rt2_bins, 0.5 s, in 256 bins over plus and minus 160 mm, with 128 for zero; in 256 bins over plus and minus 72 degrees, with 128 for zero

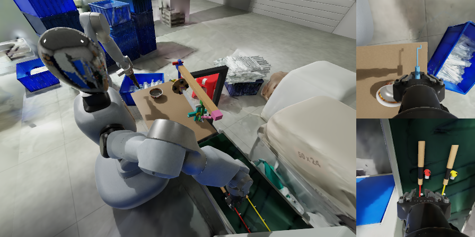R 376 -623 493, 7 -33 -94, 99 -6 9, 28. L 287 561 475, 27 7 -96, 5 99 9, 16. Camera 75 -585 1304, 32 57 -76, 87 -49 0

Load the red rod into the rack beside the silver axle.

0 128 127 123 128 128 128 194 128 128 128 128 128 128 255
